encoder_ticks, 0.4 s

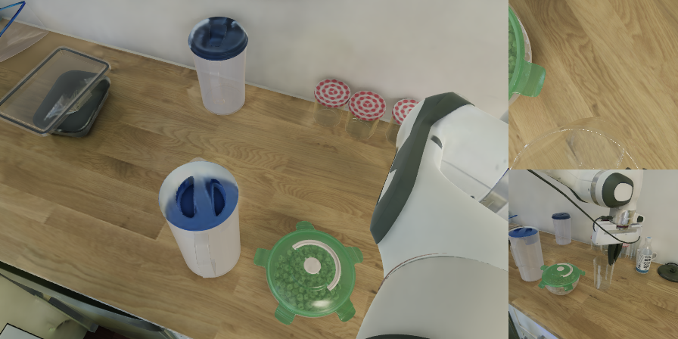R joints -22 2 2 -112 1 111 -31, 513 -181 158, -8 5 -100, 83 -55 -10, 5. Camera 144 13 806, 51 19 -84, 35 -94 0
1795,2076,2076,769,2060,3313,1693,5

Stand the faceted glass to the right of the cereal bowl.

1772,1969,2049,606,2048,3370,1551,0
